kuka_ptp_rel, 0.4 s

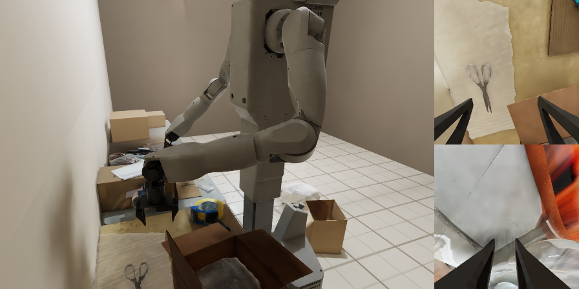R joints 2 -49 29 53 47 22 20, 391 -590 11, 33 9 -94, 91 24 34, 29. L joints 24 38 -43 -79 -37 13 76, 548 251 192, -3 -10 -100, -98 17 1, 90. Torso joints -30. Base. Camera 638 1027 745, -34 -87 -34, -93 37 0

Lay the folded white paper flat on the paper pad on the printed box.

R: PTP_REL {A1 1.47, A2 -0.15, A3 -0.05, A4 1.47, A5 -0.14, A6 -1.48, A7 -0.53}
R: GRIP(29.8)
L: GRIP(89.7)
